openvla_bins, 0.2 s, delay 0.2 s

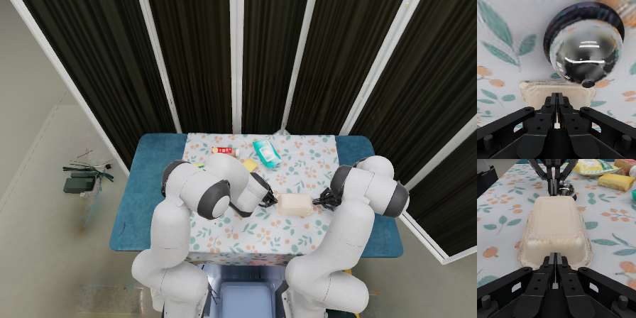R 395 217 1320, -87 26 41, 3 -81 59, 1. L 180 209 1312, 61 46 64, 2 -82 58, 1. Camera 1248, 0 -56 -83

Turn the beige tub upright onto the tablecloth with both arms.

128 129 128 128 128 128 0 128 128 128 128 128 128 0
